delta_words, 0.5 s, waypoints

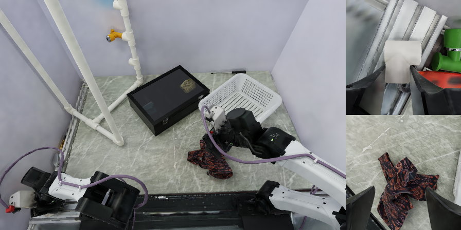R 135 665 341, -56 68 48, 64 -1 77, 74. L -478 816 140, -58 76 -28, -43 0 90, 33. Camera 851, -2 82 57, 100 2 0

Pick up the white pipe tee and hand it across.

R right 0 open 1 L right 3 up 33 away 1 tipaway 0 close 16
